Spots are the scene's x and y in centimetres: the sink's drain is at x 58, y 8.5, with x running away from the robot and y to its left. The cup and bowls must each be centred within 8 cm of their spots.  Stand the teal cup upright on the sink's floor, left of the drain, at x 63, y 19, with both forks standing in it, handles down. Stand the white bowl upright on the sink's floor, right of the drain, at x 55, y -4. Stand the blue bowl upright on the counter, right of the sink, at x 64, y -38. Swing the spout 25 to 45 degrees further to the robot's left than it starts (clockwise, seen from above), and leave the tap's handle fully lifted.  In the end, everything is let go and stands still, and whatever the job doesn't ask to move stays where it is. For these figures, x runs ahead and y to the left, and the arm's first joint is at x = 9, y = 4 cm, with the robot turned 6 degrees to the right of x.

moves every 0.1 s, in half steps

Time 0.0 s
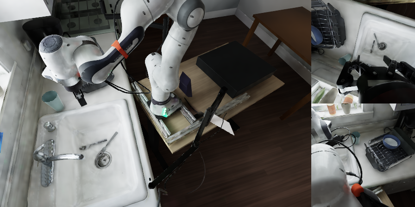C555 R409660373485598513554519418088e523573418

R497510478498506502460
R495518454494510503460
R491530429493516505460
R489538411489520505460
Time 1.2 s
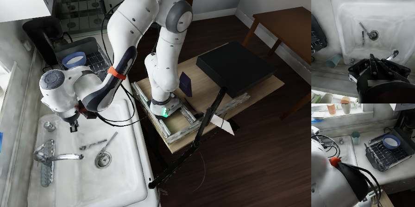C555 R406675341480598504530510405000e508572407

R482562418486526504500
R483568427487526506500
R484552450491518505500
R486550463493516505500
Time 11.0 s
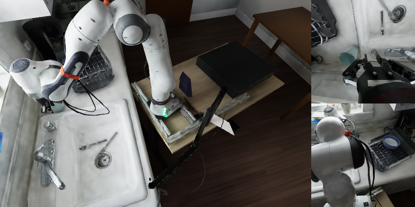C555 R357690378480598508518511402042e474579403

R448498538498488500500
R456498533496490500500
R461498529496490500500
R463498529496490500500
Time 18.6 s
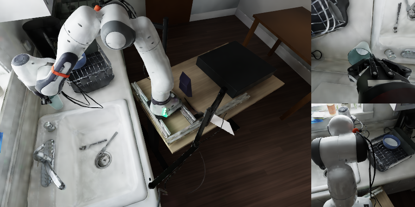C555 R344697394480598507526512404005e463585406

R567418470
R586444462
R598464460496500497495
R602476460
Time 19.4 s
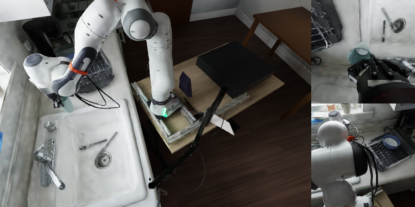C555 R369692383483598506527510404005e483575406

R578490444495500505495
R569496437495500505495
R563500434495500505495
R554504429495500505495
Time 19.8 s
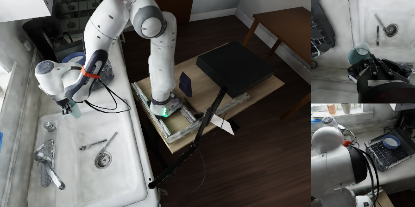C555 R382695374483598504527509404005e490574405

R548508428497500504495
R539512425497500504495
R533514424
R525518422497500504495
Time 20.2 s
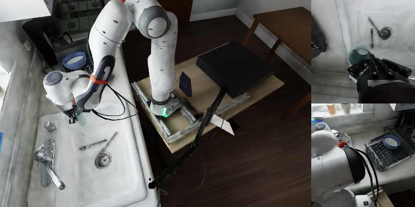C555 R390699365483599503527508404005e491573404

R521522419
R514526418
R512530414
R510534412
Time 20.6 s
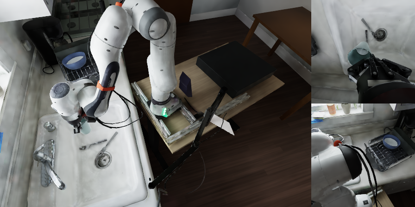C555 R396704354483598503527508404005e490574402

R509536410
R509536408494502503495
R507534407
R505534407
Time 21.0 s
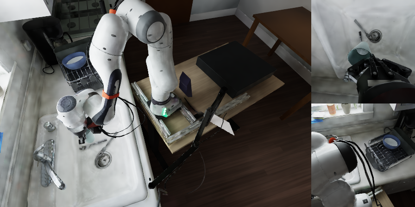C555 R403712342482598502527507404005e485576398

R503532405
R502532401
R502534399
R502536397
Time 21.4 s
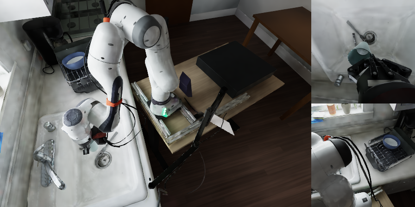C555 R409718331482598502527507404005e481578393

R502536397496500500495
R500538397
R500538395
R500540395
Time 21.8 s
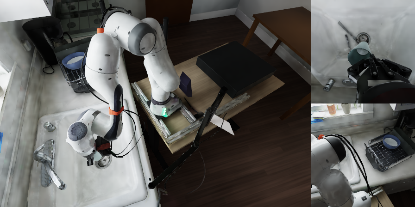C555 R414724319482598501527506404005e476582387

R502540395494502501495
R500540395
R500542397
R496544400
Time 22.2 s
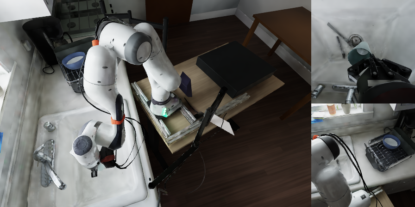C555 R420731307483599500527504404005e472587380

R496548402
R485536425
R480540438
R476540449
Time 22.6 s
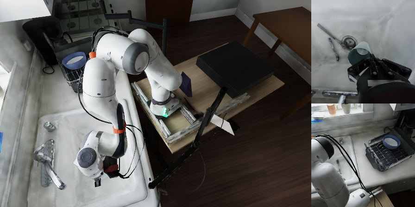C555 R424737299484599500527504404005e469592373

R474542453
R473534457
R473532463
R470526467
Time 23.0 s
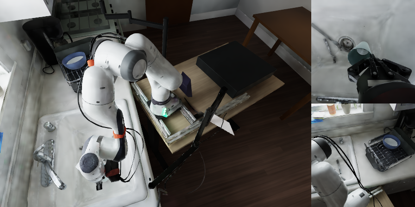C555 R424743296484599500527504404005e467596369

R468522472
R469520474
R471518475
R471518475
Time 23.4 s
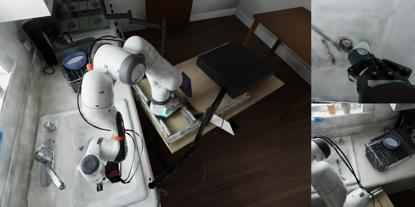C555 R424746295484599500527504404005e466598367

R473518475
R473514475
R471508477
R471502477
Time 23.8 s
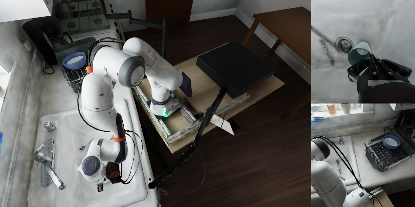C555 R424749295484599500527504404005e465600366

R471500477
R471500479
R471500479
R476502483
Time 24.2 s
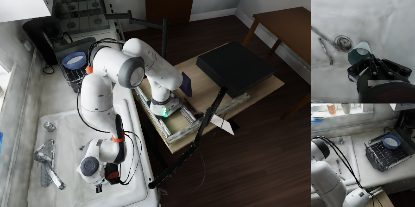C555 R423748294483599499527504404005e465600365

R484502488
R493502493
hold
hold
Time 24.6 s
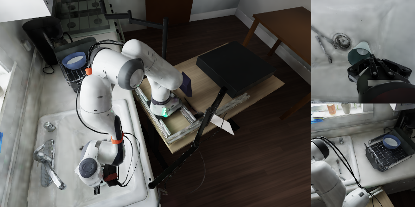C555 R420748292482598498526503404005e465601365

R502502504
R502502504
R502502504
R502502504
R502502504
R502502504
R502502504
R502502504
R502502504
R502502504
R502502504
R502502504
R502502504
R502502504
hold
R502502504500500500531
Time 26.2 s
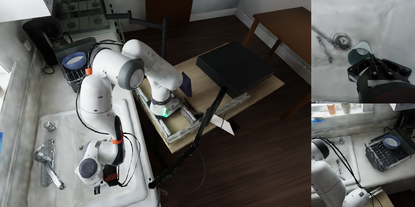C555 R420748292482598499527504404005e465602364

R502500502500500500531
R502500502500500500530
R500494498498500500521
R497490494496500500512
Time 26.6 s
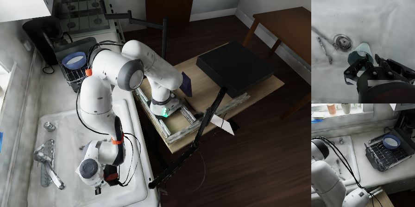C555 R421750293483598500526505404034e464602364

R495488495
R495488495
R495488495
R497490494
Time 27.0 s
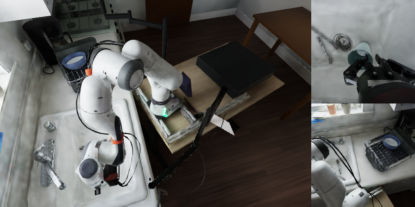C555 R421749292482598499527504404036e465602364

R498492498
hold
hold
R504502503
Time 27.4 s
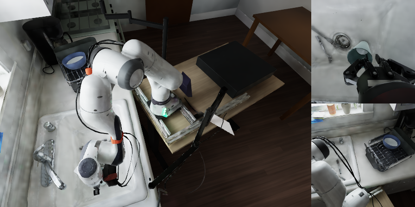C555 R420748292482598498526503404036e465601365

R506502503
R506502503
R504500502
hold
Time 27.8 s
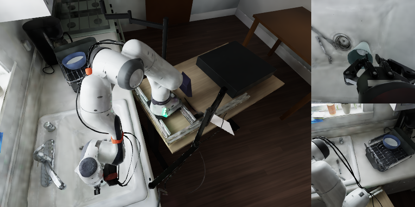C555 R421749292482598498526503404036e465601365

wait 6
R504478502
R510454501
R513428507
R516412514504498500500
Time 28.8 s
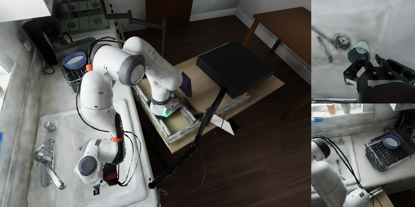C555 R421743291482598496526501404036e466598368

R511426545509490495484
R507446574511484491484
R499474597512478486486
R495492607514476484500
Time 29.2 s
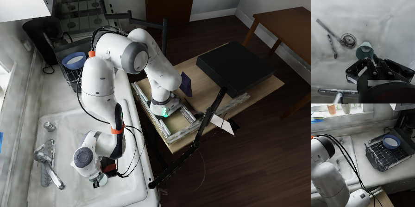C555 R422735300486599499534504406019e468591375

R493500608514476484500
R496502601514476484500
R497500597512474484500
R497498595512474482500
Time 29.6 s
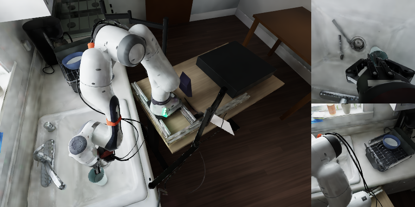C555 R420736315493600503546506411019e467589382

R497498595512474482500
R495498593512474482500
R493504592512472482500
R495510589512472482500
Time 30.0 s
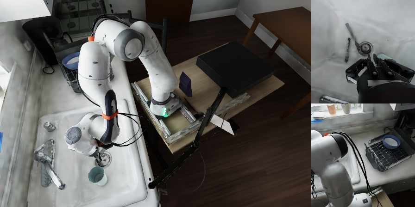C555 R419738330501600509558507419019e465587387

R494522585512472482500
R494532581512472480500
R495546573514470480500
R492558565514470480500
